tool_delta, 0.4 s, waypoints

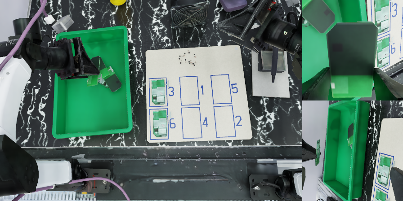R 150 593 364, -68 32 66, 53 84 13, 88. L -234 687 309, 53 77 35, 84 -54 -10, 43. Camera 850, -8 95 30, 100 8 0

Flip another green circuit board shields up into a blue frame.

R468506513515488513500 L496566524467500486487
